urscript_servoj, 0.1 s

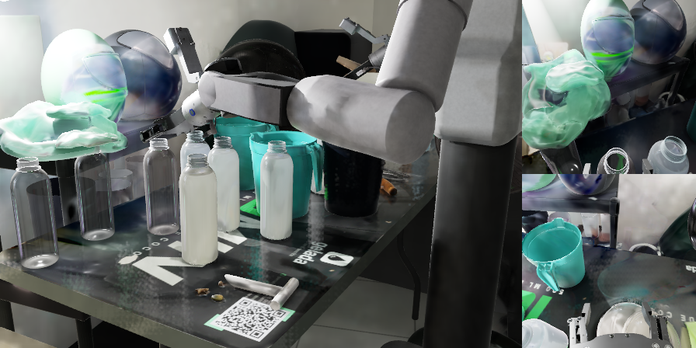R joints -6 15 24 -116 -12 51 51, 466 -310 241, 78 25 -58, 30 -95 0, 70. L joints 3 41 8 -104 -39 29 -2, 528 275 218, 85 -25 -46, -28 -96 0, 70. Camera -247 1034 451, 55 -78 -29, -82 -58 0
servoj([-0.1111, 0.2603, 0.4110, -2.0207, -0.2029, 0.8899, 0.8814]) # right
rq_move(0) # right
servoj([0.0569, 0.7124, 0.1392, -1.8224, -0.6841, 0.5073, -0.0327]) # left
rq_move(0) # left

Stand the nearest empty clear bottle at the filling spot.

servoj([0.0320, 0.7000, 0.1618, -1.7917, -0.6723, 0.4939, -0.0391]) # left
